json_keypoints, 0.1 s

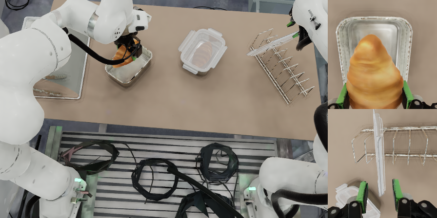R 531 -432 240, 21 10 -97, -86 -45 -23, 34. L 478 171 117, -1 0 -100, -56 -83 0, 64. Camera -149 10 1114, 37 1 -93, 5 -100 1
{"right": {"points": [506.3, -444.5, 357.2, 554.2, -420.2, 246.6, 507.7, -444.3, 234.2]}, "left": {"points": [479.1, 170.4, 236.9, 454.4, 135.7, 117.0, 501.7, 205.7, 116.8]}}

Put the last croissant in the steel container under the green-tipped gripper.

{"right": {"points": [513.6, -440.6, 331.8, 560.7, -417.1, 220.7, 514.2, -441.2, 208.9]}, "left": {"points": [478.5, 170.7, 200.3, 465.2, 152.2, 80.4, 490.3, 189.5, 80.3]}}
